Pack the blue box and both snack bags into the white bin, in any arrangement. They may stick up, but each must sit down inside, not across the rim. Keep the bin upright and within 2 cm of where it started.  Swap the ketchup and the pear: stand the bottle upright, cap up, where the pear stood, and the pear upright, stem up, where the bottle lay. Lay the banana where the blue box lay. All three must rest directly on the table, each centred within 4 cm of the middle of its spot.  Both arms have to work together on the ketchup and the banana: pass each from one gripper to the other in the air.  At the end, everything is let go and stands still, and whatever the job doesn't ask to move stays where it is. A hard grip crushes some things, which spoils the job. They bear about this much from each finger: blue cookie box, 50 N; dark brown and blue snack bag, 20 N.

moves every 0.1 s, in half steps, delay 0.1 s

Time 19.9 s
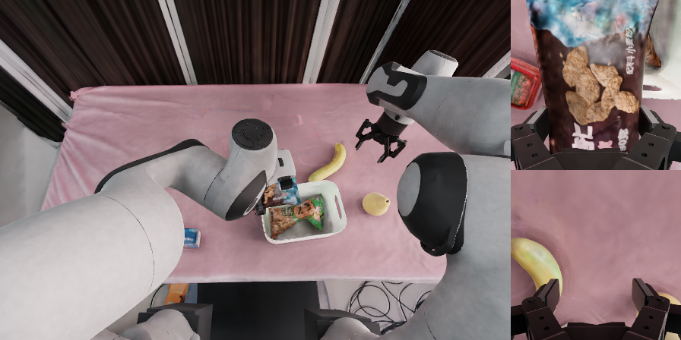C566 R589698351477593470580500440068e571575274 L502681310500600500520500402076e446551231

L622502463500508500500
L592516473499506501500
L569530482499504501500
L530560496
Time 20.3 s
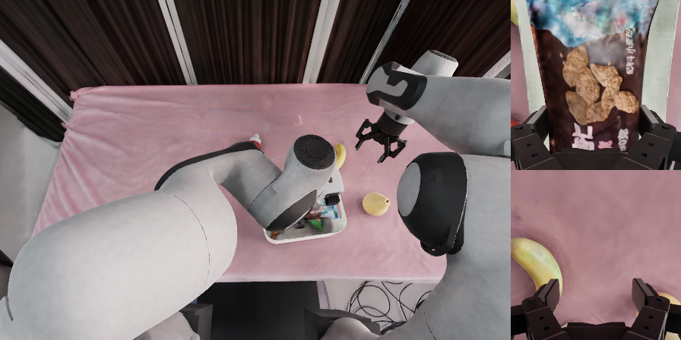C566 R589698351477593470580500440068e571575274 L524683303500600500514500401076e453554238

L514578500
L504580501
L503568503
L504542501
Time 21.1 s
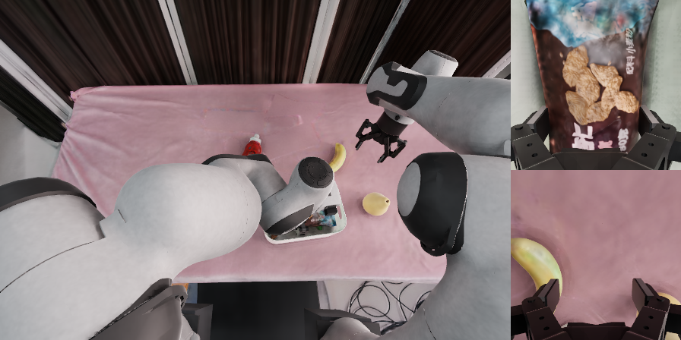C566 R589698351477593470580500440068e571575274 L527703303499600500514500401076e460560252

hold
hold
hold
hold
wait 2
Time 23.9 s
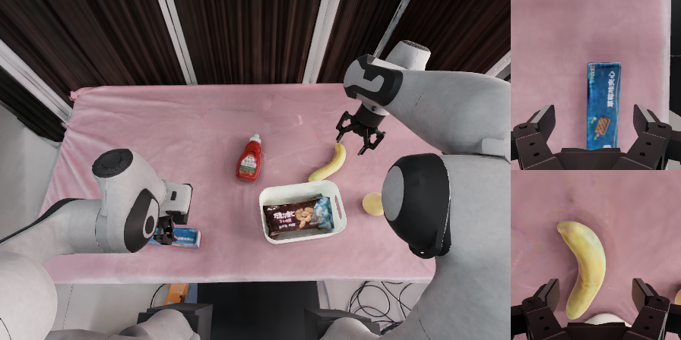C566 R574696357477593470580500441068e566576275 L441688292507599489496489401072e433551207

L438510492497504497500
L475504497
L490502499
hold
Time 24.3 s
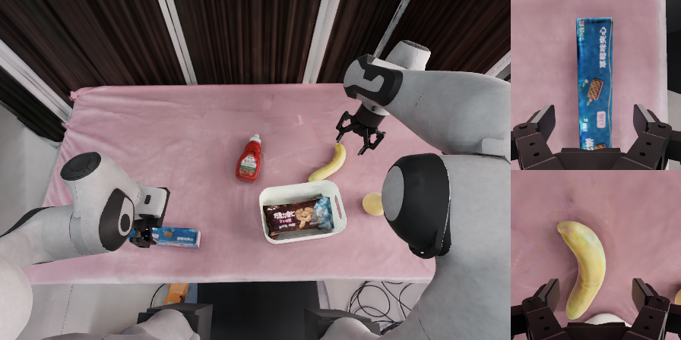C566 R574696357477593470580500441068e566576275 L430689290508599487494488401072e432551209

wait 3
R497508497 L497510500
R493518499 L492518500
R484550490 L490552499
R477576483 L493578496
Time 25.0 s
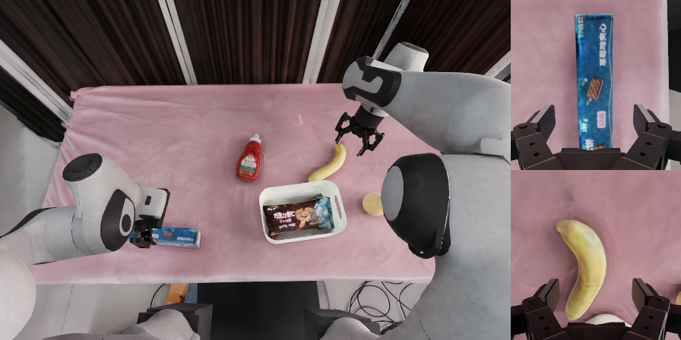C566 R573698356477592469581500441068e566576276 L429692290508599487493487401072e432550213

R479580479 L501586493
R483566483 L508574494
R492534492 L507544499
R494522494 L503528497
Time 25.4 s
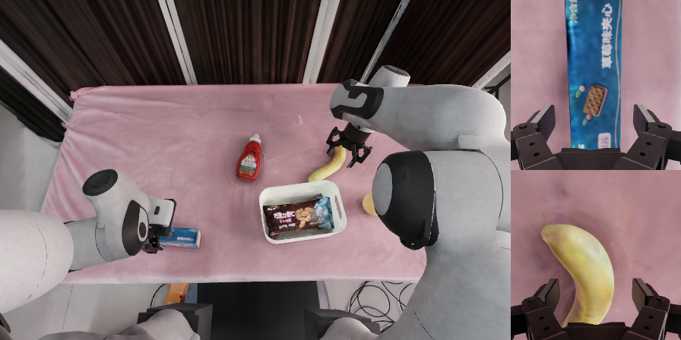C566 R569712352478592469580500441068e565580279 L429708288508599487493487401072e433551231

R499508499500500500460 L500510500500500500460
R499504501500500500460 L501504501500500500460
R499502501500500500460 L500502503500500500460
R499502501500500500460 L499502501500500500460
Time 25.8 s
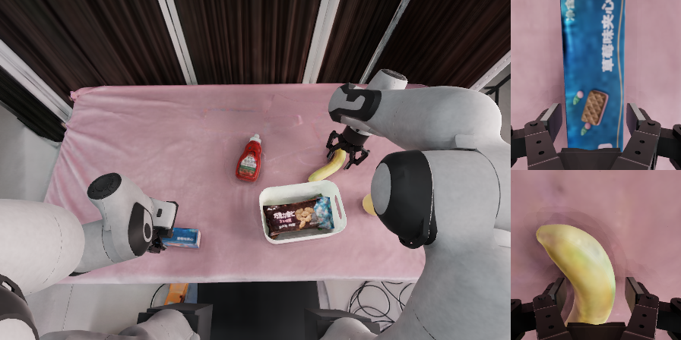C566 R568714352478593469580500441050e565580279 L429710288508599487493487401055e433551236

R500504500500500500460 L499500501500500500460
R500504500500500500463 L500500500500500500460
R501502501500500500465 L500502500500500500461
R501502501500500500465 L500502500500500500462
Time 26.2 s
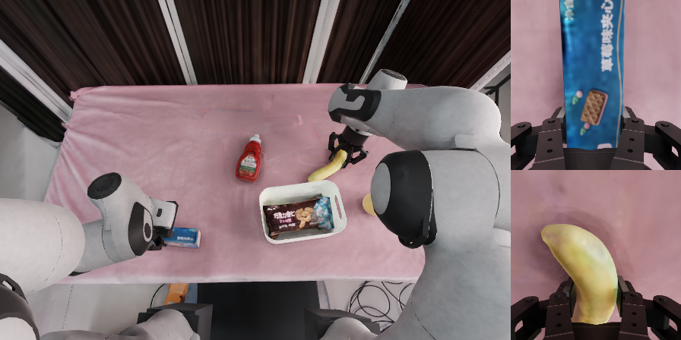C566 R568714352478592469581500441035e565580279 L429710288508599487493487401038e433551236

R501502501500500500465 L500502500500500500462
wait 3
R500494500 L500496500
R500490500501502499490 L501490501
R506462500501514499490 L520462503
R510436499501528499490 L537436503501498499490
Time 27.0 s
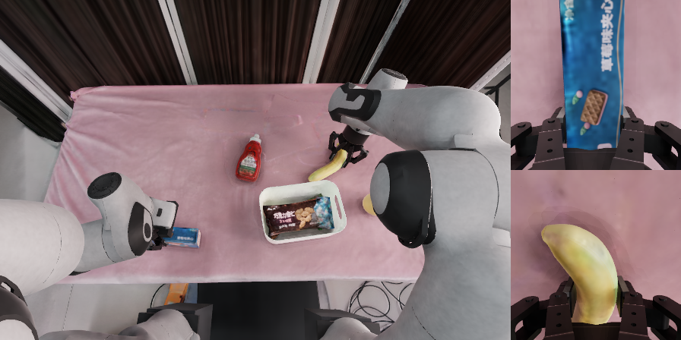C566 R569713352477593470579499439035e565579278 L430709288508599487493487401038e433551233

R517400497501542501490 L578402507503494500490
R518386496500550503490 L606388507504492501490
R514380494499538501490 L636386511503492503490
R508380494499526501490 L640392513504492501490
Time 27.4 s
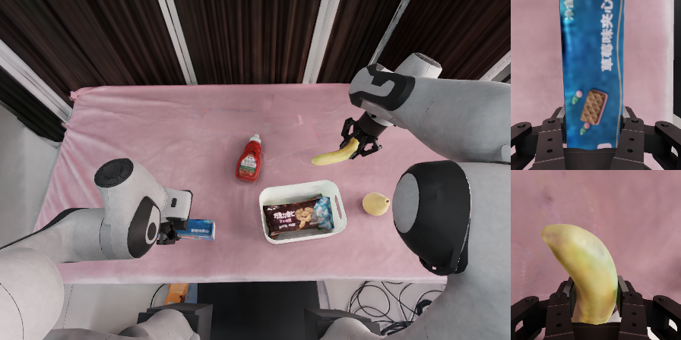C566 R573693353469593479557500418035e567570269 L447690290508599490497490401038e432550210

R499396496497512500490 L640424515503492500490
R500410494 L640446515504490501490
R500446497 L641478514504490501490
R500470497 L641492517504490501490
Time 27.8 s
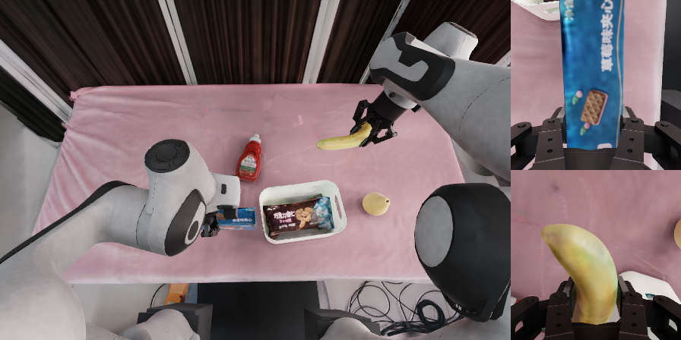C566 R573673353467593481550500414035e567563260 L477675293509599494503494400038e433552203

R500492494 L643500518504490499490
R500496494 L640500521506492500490
R500496497 L640496518506492500490
R500496497 L637498518504490501490
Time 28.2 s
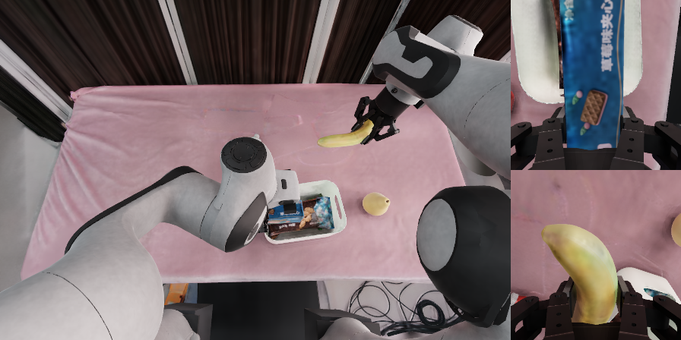C566 R573671353467593481550500414035e567562259 L507675296509600498509497400038e442550217

L617508518504492501490
L600518518504494501490
L559546511
L533566507
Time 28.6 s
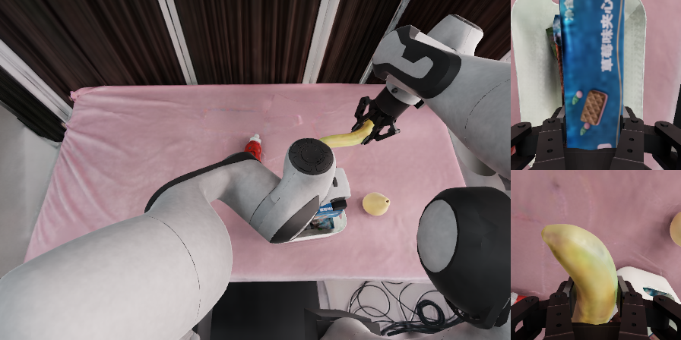C566 R573670353468593480550499414035e567562259 L530678299509600500513499401038e451552232

L506572506
L500562506
L499538504
L499524501
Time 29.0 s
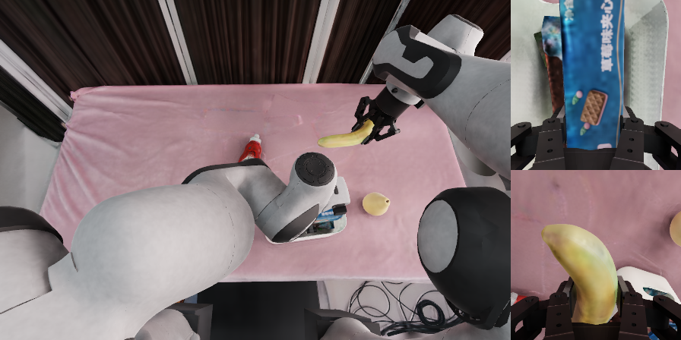C566 R573670353468593481550499414035e567562259 L532692300509600500514499401038e456556244

L501508501
L500502503
hold
hold
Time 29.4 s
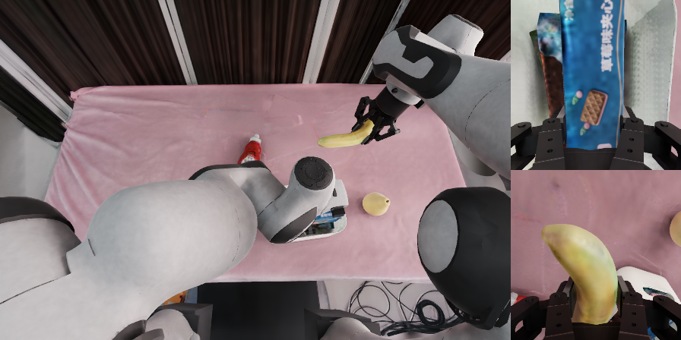C566 R573670353468593481550499414035e567562259 L533695300509600501514499401038e457557246

hold
L500496503
L499498501
hold
hold
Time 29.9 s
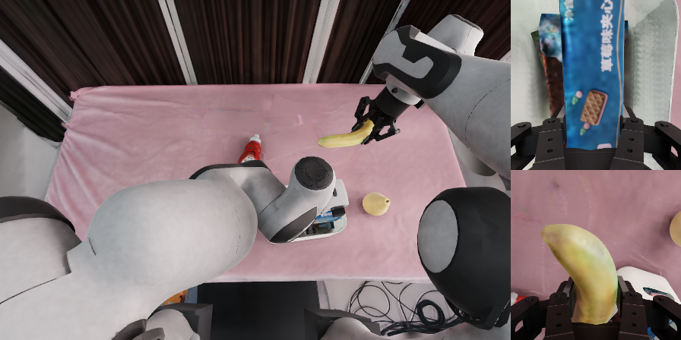C566 R573670353468593481550499414035e567562259 L533695300509600501514500401038e457557246

hold
L500496500501498501518
L500494500500498500518
R494500497 L500474500500500500518
R489500494 L499456499500500500511
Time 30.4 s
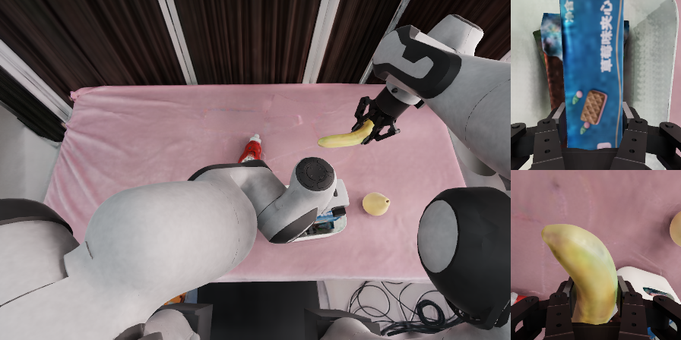C566 R573670353468593480550499414035e567562258 L533693300509600502515501401049e457556244

R458500483 L487420501
R432500475 L477400503499502499500
R394500462 L441384511499502493500
R377500453 L411384516499502487500
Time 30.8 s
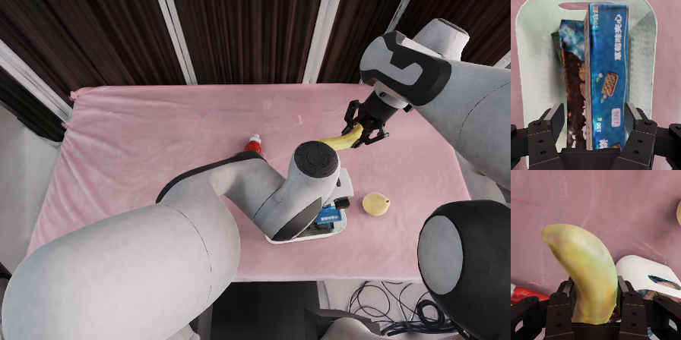C566 R563670349468593480551499414035e564560254 L529676301510599503515501401055e450552231

R368502448 L377396521500502483500
R368502448 L367408526500504483500
R370502449 L363440530500504483500
R370502449 L363464530500504483500
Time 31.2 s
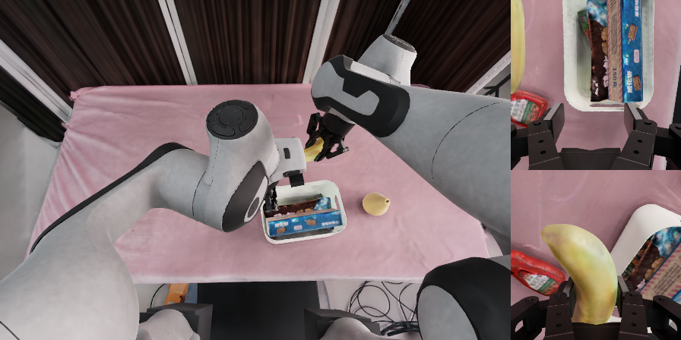C566 R535670338468593480551499414035e559555245 L504655307520598504514501401055e437551209

R368502451 L366490530501504482513
R368500451 L367498528501504482513
R373500452 L387502526501504484509
R377500453 L405502521501504487500
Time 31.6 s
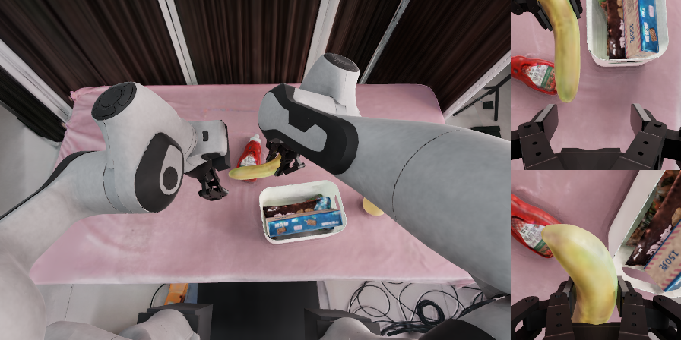C566 R507670327468593480551499414035e554553239 L476652313532595504512500401068e431552201

R405502465 L448500513501502493500
R429502475 L470500507500502494500
R467502490 L494498503
R486502497
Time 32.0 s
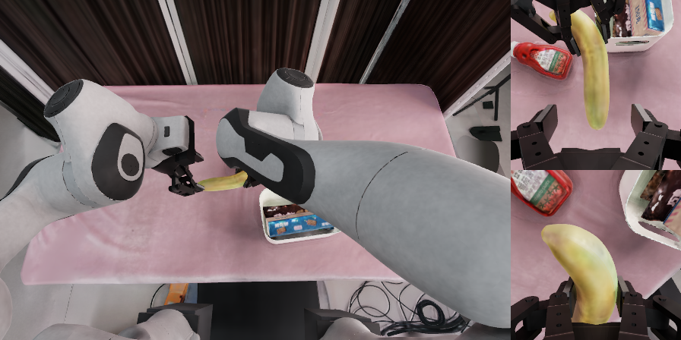C566 R489670320468593481551499414035e551553237 L465652315537593504511500401068e429552201

hold
hold
hold
hold
hold
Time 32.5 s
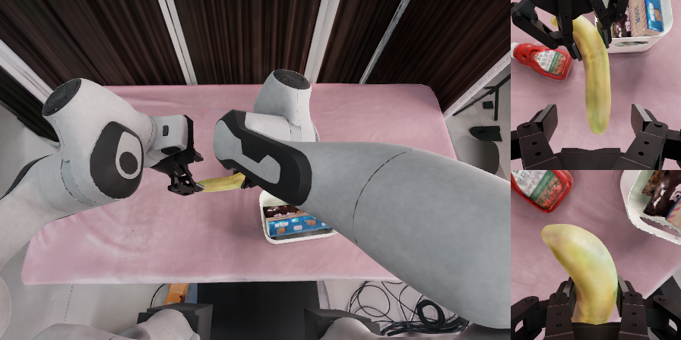C566 R488670320468593481550499414035e551553237 L465652316538593504510500401068e429552202

hold
hold
L504510499
L508518497
L518548499
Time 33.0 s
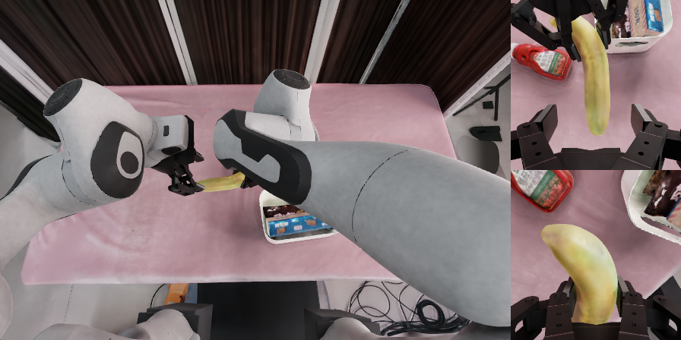C566 R488670320468593481550500414035e551553237 L465652315538593504510500401068e429552203

L528570500
L533578501
L530568504
L520540506
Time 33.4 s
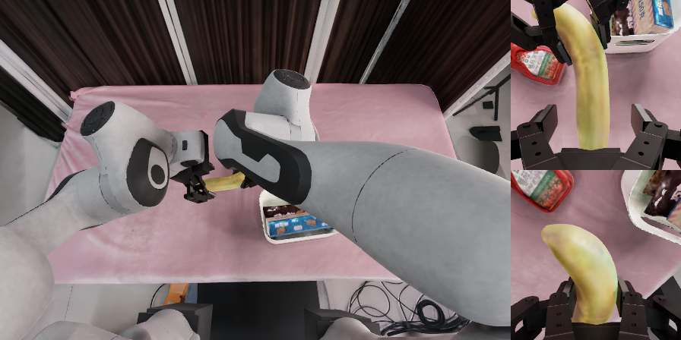C566 R488670320468593481550500414035e551553237 L471666315537593503510500401068e431551210

L511526503
L504510501501500501460
L503504500501500501460
L503502500500500500460
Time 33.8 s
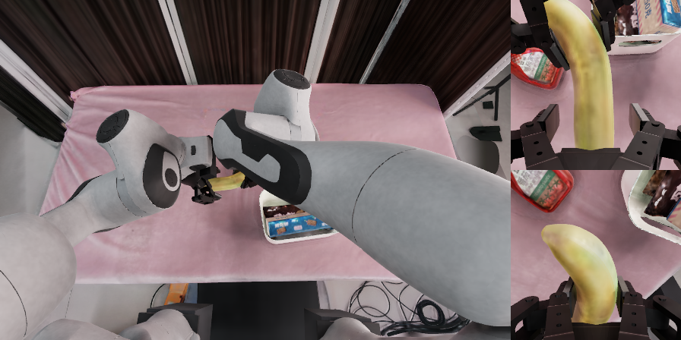C566 R488670320468593481550500414035e551553237 L473671316537593504510500401060e432550215

L500500500500500500460
L500500500500500500460
L500500500500500500462
L500500500500500500467
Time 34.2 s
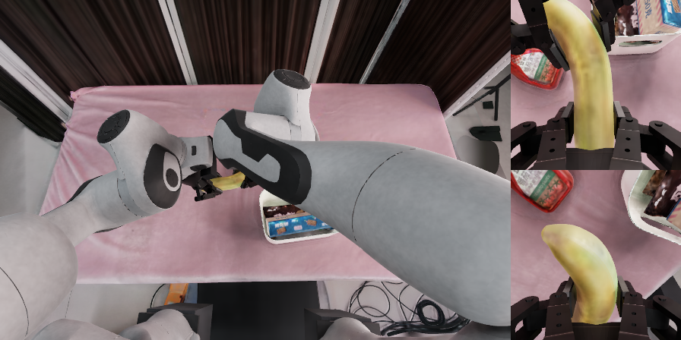C566 R488670320468593481550500414035e551553237 L473671316537593504510500401032e432550215

L500500500500500500469
L500500500500500500469
R501494501500502500540 L500500500500500500469
R501492501500502500540
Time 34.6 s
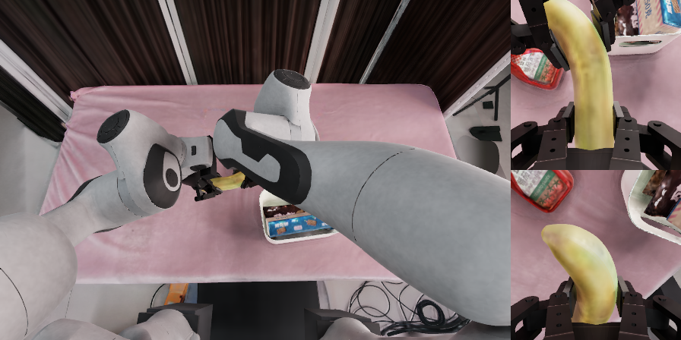C566 R488670320468593481550500414035e551553237 L473671316537593504510500401031e432550215

R523464506501502501540
R544438507501500501540 L499500499
R591422508499502504533 L482504490
R619428506496504504524 L467508482
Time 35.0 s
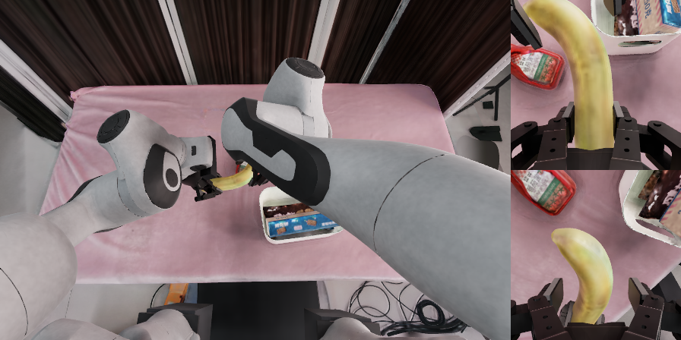C566 R494661322466592482549501413066e554552232 L473671315537593504510500401031e432550215

R641462500494506508515 L431530459500504500490
R644486491496506510506 L408548445500506500490
R643502487496506510500 L383580431500506500490
R640502487496506510500 L377596431503506500490
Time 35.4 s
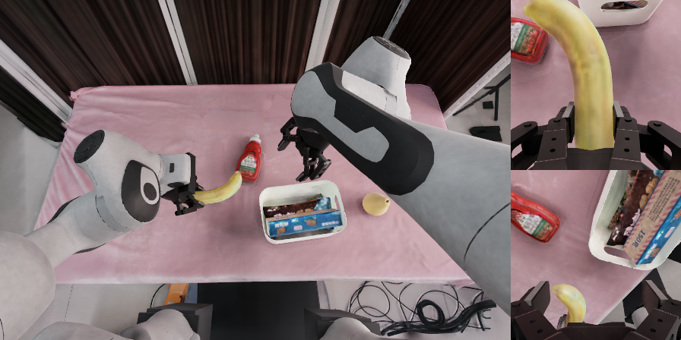C566 R523654322459589481545501410085e560550224 L458679307537593502508499400031e429550213

R640498490496506510500 L376610427503506500490
R641500489496506510500 L377612431501506499490
R643502490494506508500 L391596442
R640506493493506510500 L404584452500504500490
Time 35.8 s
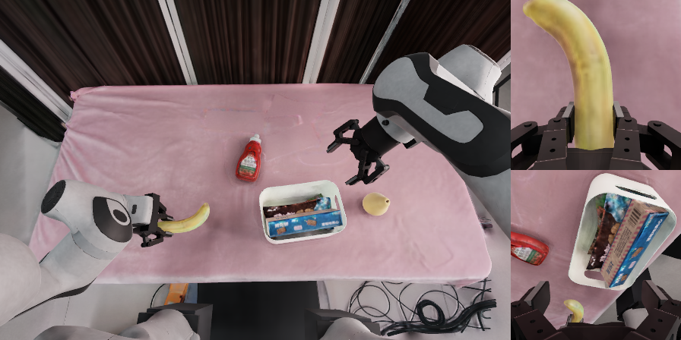C566 R552654320452585481539502408085e565550224 L432701291538593501504500400031e427551223

R640528493493506510500 L442558473
R641546491494504511500 L467544484
R639580491493504510500 L492526500503502500490
R636600494493506510500 L499518501
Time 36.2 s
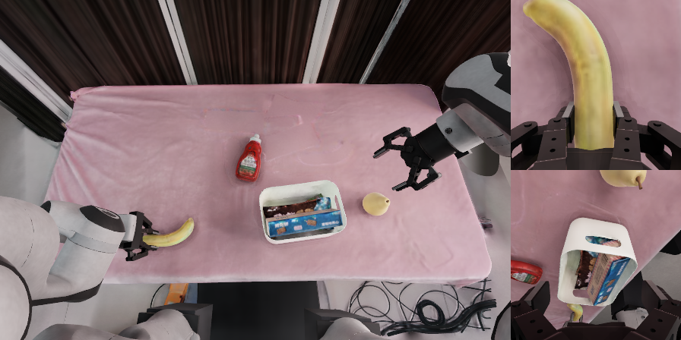C566 R582661318444581481534501406085e571553236 L420713285537593500502499400031e429553240

R612614499494504508500 L503508503
R589614499497502508500 L503502503
R549590501
R525574503
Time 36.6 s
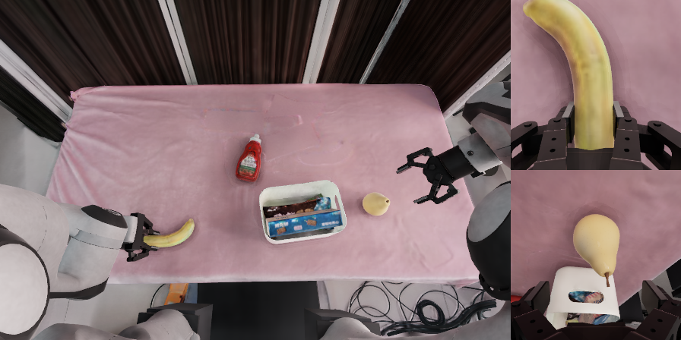C566 R604684317439577480531500405085e579563256 L420714285537593501501500400031e431554244

R504540501
R499520501
hold
hold
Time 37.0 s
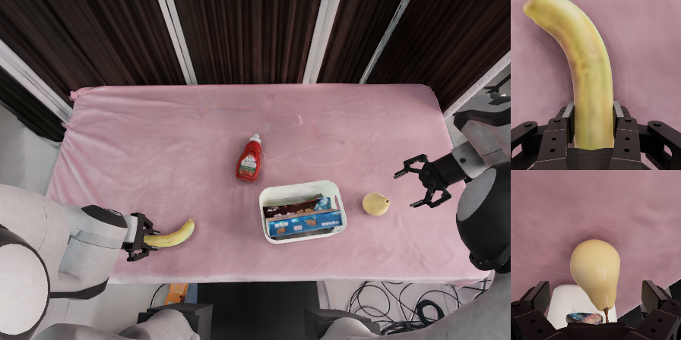C566 R606692317439577480532500405085e581567262 L421714285537593501501500400031e431554244

hold
hold
L497496500500500500540
L496492499500500500540
L484462499500500500540
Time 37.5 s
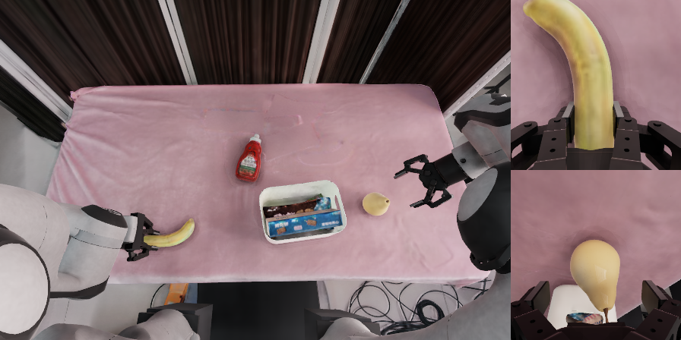C566 R606692317439577480532500405085e582567262 L420714285537593501501500400035e430553242

L476436499500500500540
L480426506500494500537
L493440507497492500529
L533470535489482506521
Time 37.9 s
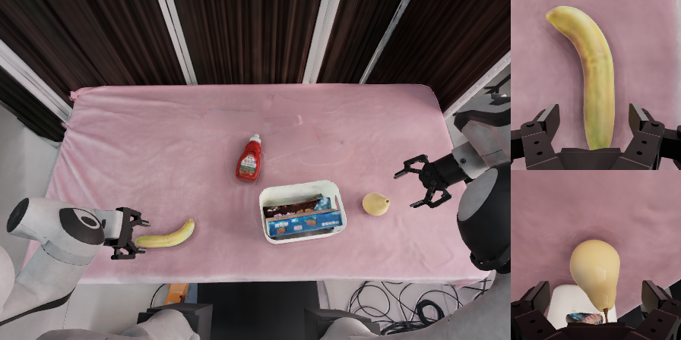C566 R606692317439577480532500405085e582567262 L416702286537593502504501400068e425551225

L564486561484470510513
L593492588484462513500
L600494595484454516500
L602488602486452514500
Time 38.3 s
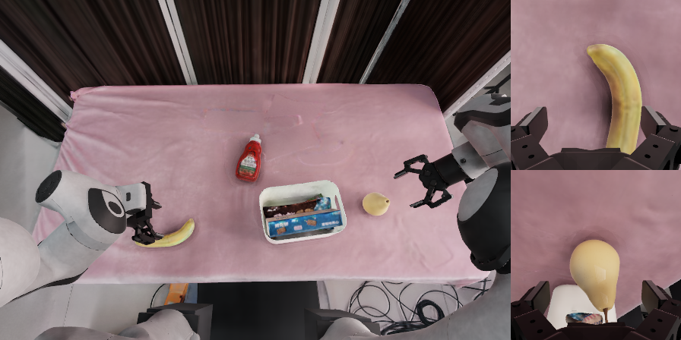C566 R606692317439577480532500405085e582567262 L430699299531595501528492404085e429551227

L602490602486452514500
L599490602487450516500
L600490600489450517500
L600488600490450516500
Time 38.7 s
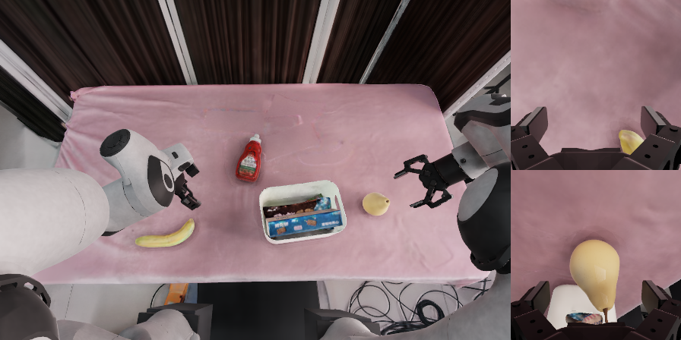C566 R606692317439577480532500405085e582567262 L452697320521598500561487422085e438552240

L603488603492448514500
L600492603493450516500
L599494602494450517500
L596494599494450517500
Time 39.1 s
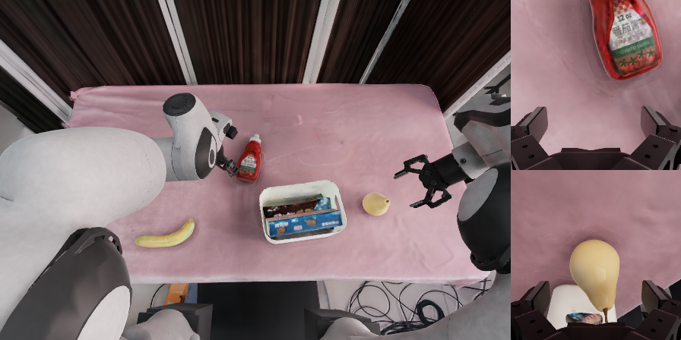C566 R606692317439577480532500405085e582567262 L474695340511599501587491451085e448558253

L593496596496452516500
L574498579497462514500
L554498562499470510500
L524496535500482506500
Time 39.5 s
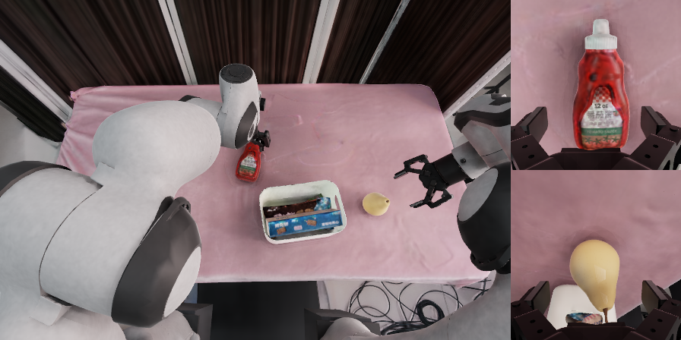C566 R606692317439577480532500405085e582567262 L492695358502600500598498480085e460567264

L507494518501494504500
L500496503
L500496500
L499496501
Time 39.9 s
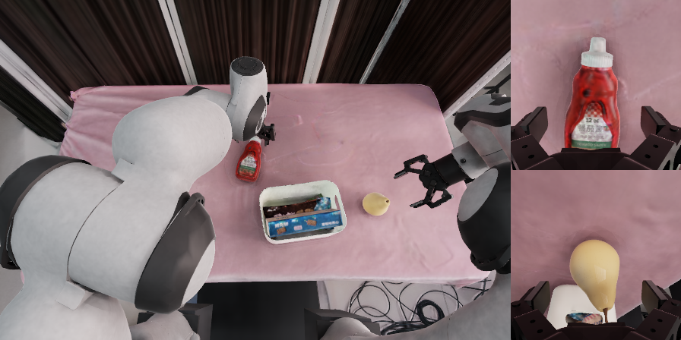C566 R606692317439577480532500405085e582567262 L495695361500600500599500485085e462569266

L496496501
L497496503
L499496501
hold
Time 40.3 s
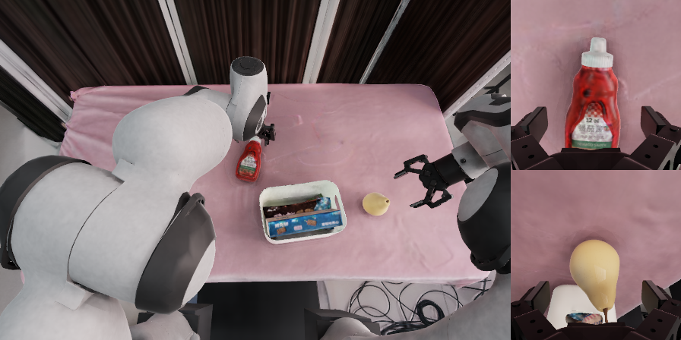C566 R606692317439577480532500405085e582567262 L495695361500600500599500485085e462569266

hold
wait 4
R496506499 L500510500500504500500
R492512497 L500518500500508500500
R472538492 L503552503500512500500
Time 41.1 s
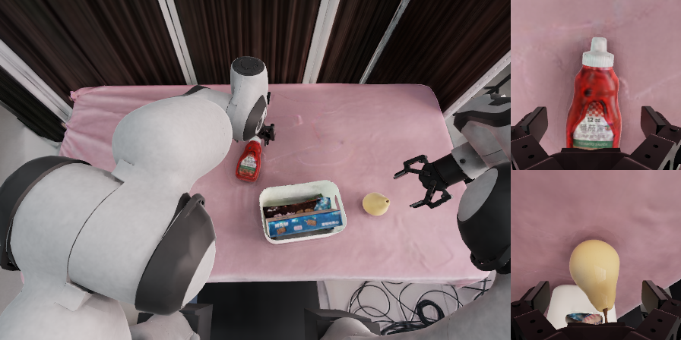C566 R606692317439577480532500405085e582567262 L495695361499600500599501485085e462569266

R455560489 L504578504500512497500
R445572484 L503588506500506497500
R450566487 L503576506
R467540493 L504542504
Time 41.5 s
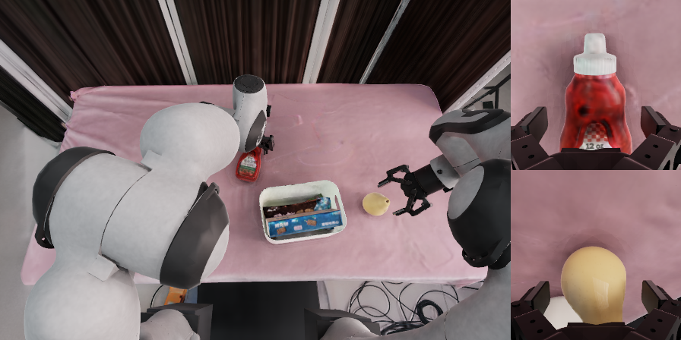C566 R596704314439577479532499405085e580569264 L494710361499600500598501478085e465576272

R482526496 L506526503
R493512499 L501510504501500499460
R496508501 L500506503501500499460
R499504501500502500460 L501502501499500499460
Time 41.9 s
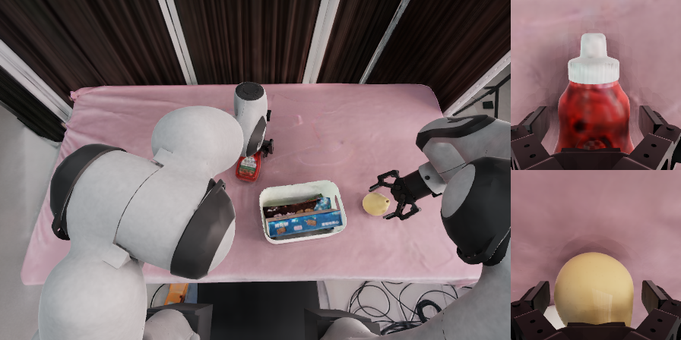C566 R593709313439577480532500405085e580570266 L495715361499600500598501478077e467579274

R499504501500502500460 L501502501499500499460
R500504500500500500460 L503502503499500499460
R500502503500500500460 L501504501501500499460
R500502503500500500460 L501504501501500499460
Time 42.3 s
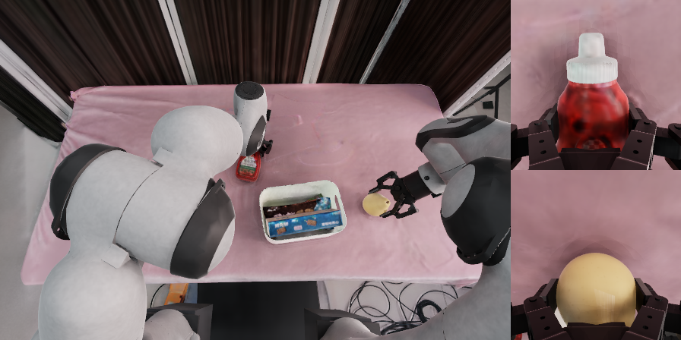C566 R593709313439577480531500405065e579570266 L494715361499600500598501478054e467579274

R500502503500500500460 L501504501500500500460
R499502501500500500460 L501504501500500500460
R500502500500500500460 L501504501
L501504501
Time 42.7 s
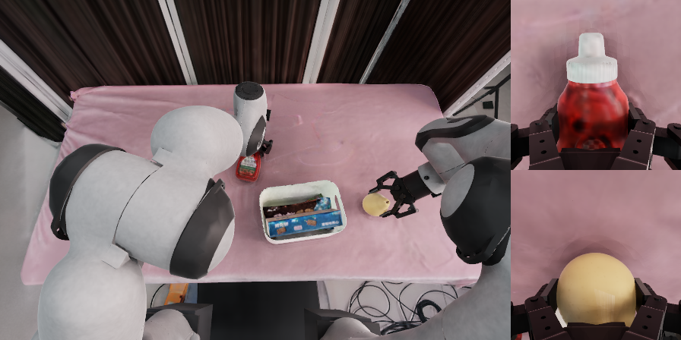C566 R592709313439577480531500405064e579570266 L495715361499600500598501478054e467579274

L501504501
R499496501 L501500501
R499490501 L501494501499502499490
R483462508 L496466496500514494490
R467436513 L487438490500522489490
R428400527 L467398479503544475490
R401386534 L458388469504560467490
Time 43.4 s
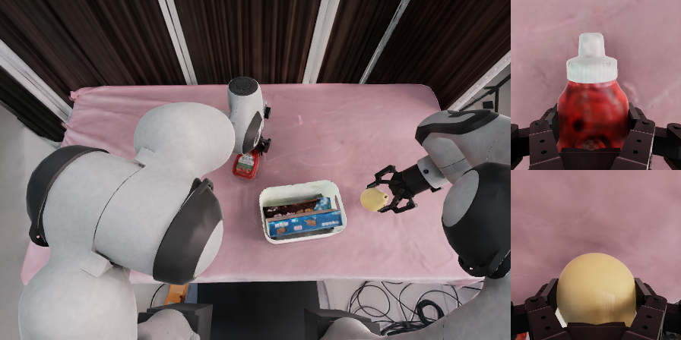C566 R587701316439577480531500405064e577566262 L493707360505600501594496465053e462574271

R432430523 L467426476503540475490
R428442524 L472436477506538477490
R465478510 L493456484507538482490
R417442533 L475428477510544473490
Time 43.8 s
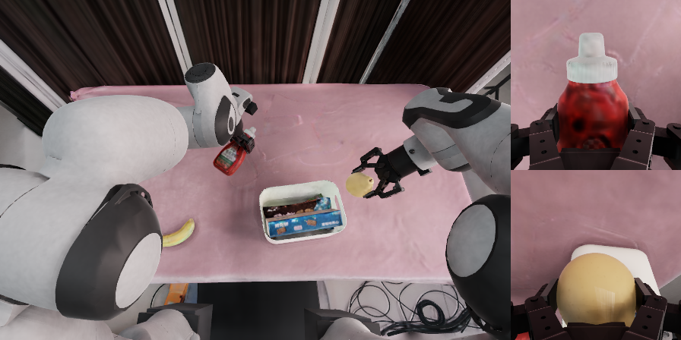C566 R572686322439577480531500405064e571559253 L487692356522597500575483436053e449563263

R448458521 L469436480510538479490
R421464531 L469424477514542472490
R458492514 L483446480516536479490
R419486533 L473426476517544472490
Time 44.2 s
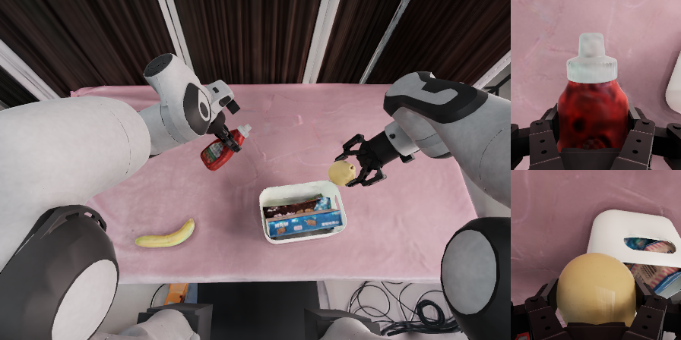C566 R557679328439577480531500405064e567557249 L480678352538592499549479415053e442558254

R451486521 L476442482516536479490
R419492535 L470426476521540470490
R401504542 L463420472535554467490
R366528558 L469428472528544469490
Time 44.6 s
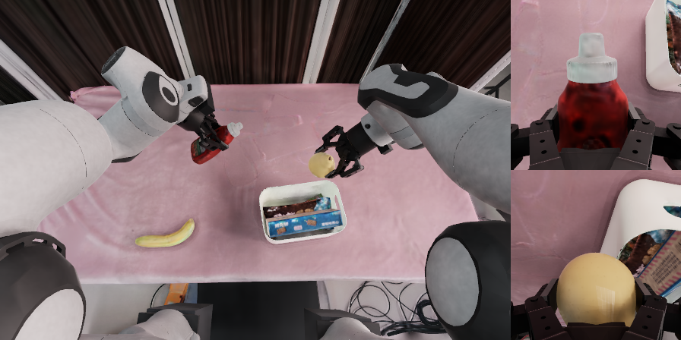C566 R542677334439577480531500405064e563559252 L475665348554584499515488402053e438554246

R361546559 L472452483518526479490
R376576557 L497486494510514490490
R381590557 L507496499504504496490
R381592557 L501494501
